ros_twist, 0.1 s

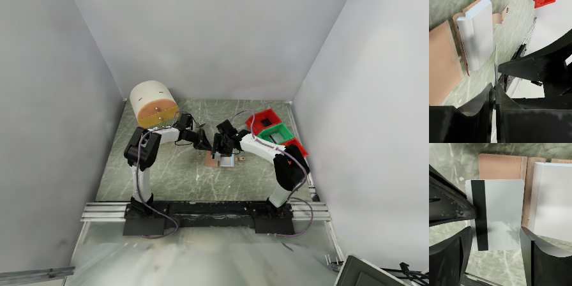R 281 -36 85, 34 34 -88, -5 -93 -38, 53. L 312 -3 85, -3 -90 -44, 0 -44 90, 0. Camera -188 9 956, 52 -3 -85, -1 -100 3

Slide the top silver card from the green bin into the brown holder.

right_twist: {linear: {x: 0.000, y: 0.000, z: 0.000}, angular: {x: 0.00, y: 0.00, z: 0.00}}
right_gripper: {position: 0.050}
left_twist: {linear: {x: 0.000, y: 0.000, z: 0.000}, angular: {x: 0.00, y: 0.00, z: 0.00}}
left_gripper: {position: 0.000}
